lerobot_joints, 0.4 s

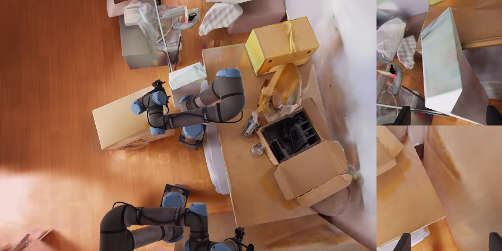R joints -74 -55 -111 -79 84 14, 372 -286 1218, 47 1 -88, 1 -100 0, 88. L joints 112 -63 -132 -112 60 185, -220 422 1003, 31 66 -69, 53 -72 -45, 88. Camera 36 -20 2498, -5 17 -98, 97 26 0
{"right_j1.pos": -73.8, "right_j2.pos": -54.5, "right_j3.pos": -110.9, "right_j4.pos": -78.6, "right_j5.pos": 83.9, "right_j6.pos": 14.3, "right_grip.pos": 100, "left_j1.pos": 112.5, "left_j2.pos": -63.1, "left_j3.pos": -131.6, "left_j4.pos": -112.0, "left_j5.pos": 59.8, "left_j6.pos": 185.3, "left_grip.pos": 100}

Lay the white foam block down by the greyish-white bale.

{"right_j1.pos": -73.8, "right_j2.pos": -54.5, "right_j3.pos": -110.9, "right_j4.pos": -78.6, "right_j5.pos": 83.9, "right_j6.pos": 14.3, "right_grip.pos": 100, "left_j1.pos": 112.4, "left_j2.pos": -64.5, "left_j3.pos": -132.8, "left_j4.pos": -110.4, "left_j5.pos": 58.4, "left_j6.pos": 185.8, "left_grip.pos": 100}
